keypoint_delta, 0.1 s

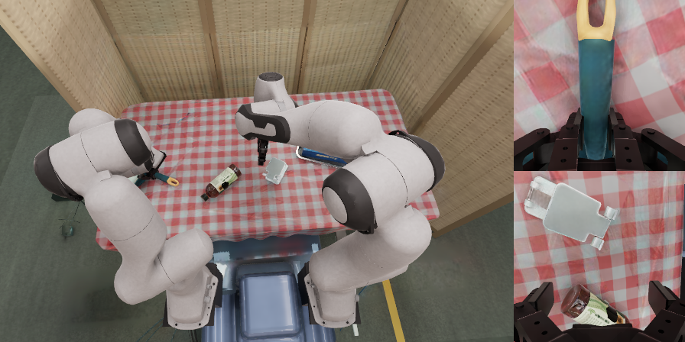R 12 914 555, -7 98 -20, -3 -20 -98, 85. L -450 1099 570, -1 100 0, -38 -1 -92, 19. Camera 1120, 0 88 47, 100 0 0

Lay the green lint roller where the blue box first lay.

R456503477508497521532511510 L501498492509500520495499485
